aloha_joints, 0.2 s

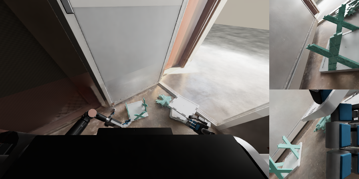R joints 84 -70 62 73 -22 -46 -8, 434 -557 169, 67 74 -1, 1 0 100, 0, tips -98 -73 130, -85 -89 119, -50 -86 89, -26 -103 86. L joints -94 -84 -76 74 -51 -79 5, 464 177 167, 97 -18 -14, -22 -94 -27, 144, tips -104 36 147, -156 204 128, -127 222 126, -94 234 127. Torso joints 11. Base. Camera 130 -2 957, 66 0 -75, 0 -100 -1
[-1.641, -1.466, -1.324, 1.288, -0.889, -1.383, 0.083, 0.99, -0.104, 0.036, 0.147, -0.156, 0.204, 0.128, -0.127, 0.222, 0.126, -0.094, 0.234, 0.127, 1.473, -1.226, 1.078, 1.282, -0.377, -0.805, -0.132, 0.00, -0.098, -0.073, 0.130, -0.085, -0.089, 0.119, -0.050, -0.086, 0.089, -0.026, -0.103, 0.086, 0.011, 0.000, 0.000, 0.000]

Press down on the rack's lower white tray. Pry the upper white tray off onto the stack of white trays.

[-1.641, -1.466, -1.324, 1.289, -0.889, -1.383, 0.083, 1.00, -0.104, 0.035, 0.147, -0.156, 0.204, 0.128, -0.127, 0.221, 0.126, -0.095, 0.235, 0.127, 1.492, -1.229, 1.092, 1.224, -0.333, -0.809, -0.130, 0.00, -0.098, -0.074, 0.130, -0.085, -0.089, 0.119, -0.050, -0.086, 0.089, -0.026, -0.103, 0.086, 0.011, 0.000, 0.000, -0.001]
